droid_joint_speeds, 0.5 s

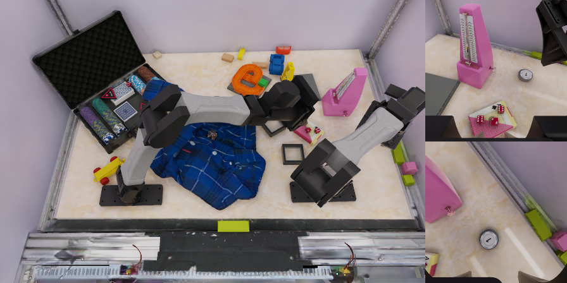R joints -53 51 42 -50 -9 -15, 130 -450 116, 43 -31 -84, -58 -81 0, 64. L joints -70 120 90 1 0 0, 202 -245 120, 30 -82 -49, -94 -35 1, 27. Camera -325 20 950, 48 2 -88, -1 -100 -3

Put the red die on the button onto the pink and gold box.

[0.00, 0.00, 0.00, 0.00, 0.00, 0.00, 0.13, 0.00, 0.00, -0.01, 0.00, -0.01, 0.01, 0.64]
